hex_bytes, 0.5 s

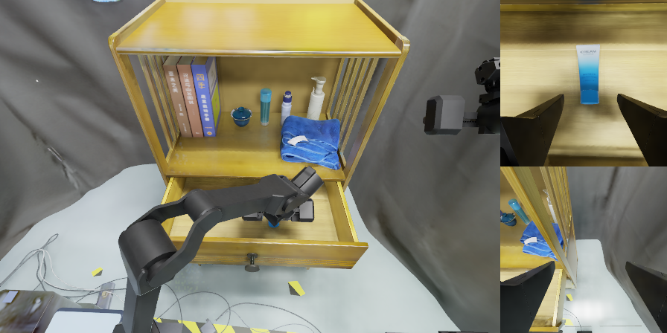R 385 271 378, 2 64 77, 100 0 -3, 86. L 69 596 386, -1 87 49, 100 2 -2, 65. Camera 719, 0 72 69, 100 0 0

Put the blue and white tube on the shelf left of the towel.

8008008008008008000008037FEAB27F97FE7FD3FE
